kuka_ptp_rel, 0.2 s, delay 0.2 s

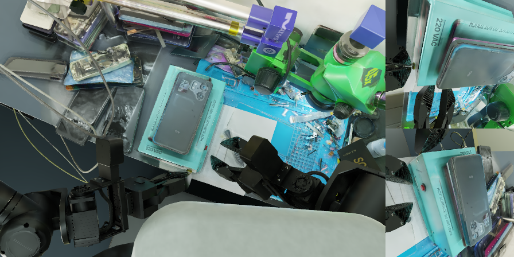R joints -28 -48 65 -134 -43 51 -1, 272 33 52, 21 66 -72, 95 -31 -1, 32. L joints 125 113 38 -138 83 -46 30, 197 84 50, 54 -54 -65, 0 -77 64, 0. Camera 151 55 838, 19 6 -98, 32 -95 0

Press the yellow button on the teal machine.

R: PTP_REL {A1 -0.53, A2 -0.31, A3 0.61, A4 0.34, A5 0.87, A6 -1.24, A7 1.72}
R: GRIP(32.4)
L: PTP_REL {A1 -0.29, A2 -0.22, A3 0.04, A4 -0.04, A5 0.34, A6 0.23, A7 -0.29}
